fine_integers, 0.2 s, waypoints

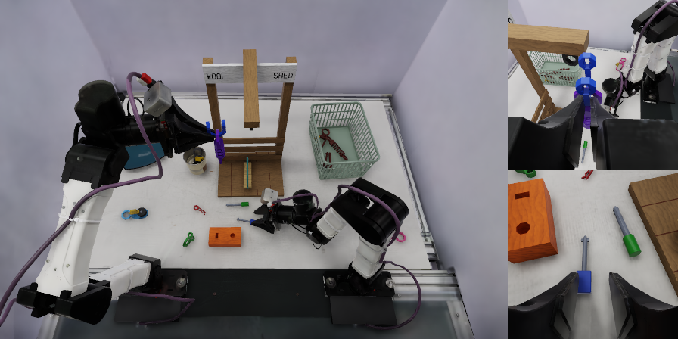R 204 -2 26, 19 93 -31, 98 -21 -2, 32. L 213 103 461, 18 -98 -4, -98 -18 0, 6. Camera -165 14 956, 51 -1 -86, 0 -100 1
20445,-188,2626,-16221,-12971,-11554,3222,21276,10318,46112,13727,-11417,13238,592

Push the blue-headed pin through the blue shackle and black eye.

19643,-215,3470,-15433,-12930,-11784,3282,21270,10316,46116,13721,-11422,13241,0
